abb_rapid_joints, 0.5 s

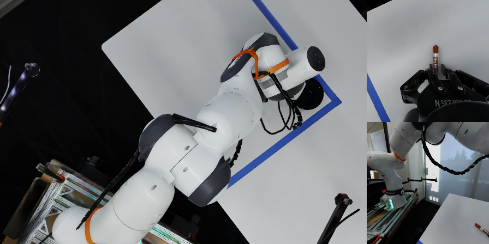R joints -12 50 -7 -86 20 114 24, 604 -128 20, -24 32 -91, 80 60 0, 33. Camera 264 -68 1533, 9 4 -100, 49 -87 1
MoveAbsJ [-11.7,50.0,-6.7,-85.6,20.2,114.0,24.1], vmax, fine, tool0;
g_MoveTo 32.9;

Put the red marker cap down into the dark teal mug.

MoveAbsJ [-11.5,49.9,-6.8,-85.7,20.4,114.0,24.0], vmax, fine, tool0;
g_MoveTo 0.2;
